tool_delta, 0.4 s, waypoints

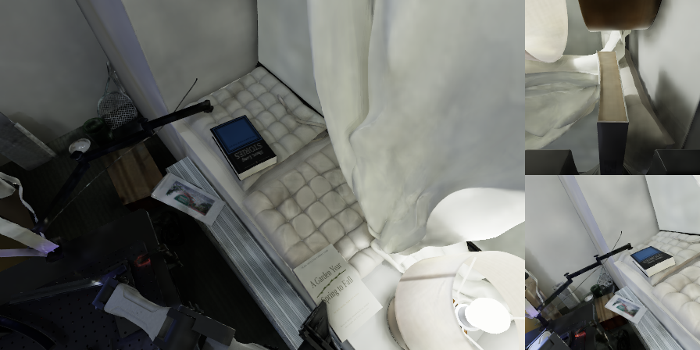R 154 817 68, 67 0 74, -3 100 3, 21. Camera 891, 0 87 50, 100 0 0

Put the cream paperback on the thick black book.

R434430510505498498479
